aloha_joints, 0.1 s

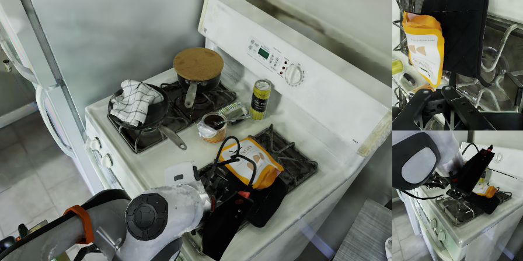R joints 34 -38 -60 -157 -37 165 -97, 487 -112 152, 60 14 -79, -78 -14 -62, 58. Camera 207 -362 863, 42 49 -77, 76 -65 0
[0.599, -0.669, -1.039, -2.732, -0.637, 2.883, -1.689, 0.69]

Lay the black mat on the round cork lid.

[0.814, -0.462, -1.235, -2.637, -0.578, 3.003, -1.691, 0.69]
